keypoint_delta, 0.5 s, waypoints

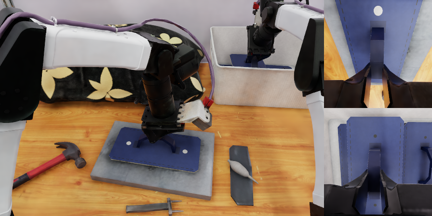R 311 445 754, 4 75 66, 100 1 -7, 20. L -25 477 423, 15 99 -3, -18 0 -98, 20. Camera 549, -1 67 75, 100 2 0

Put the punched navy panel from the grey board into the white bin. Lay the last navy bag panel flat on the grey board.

R500503502524499499484498502 L500500500504500520496500480
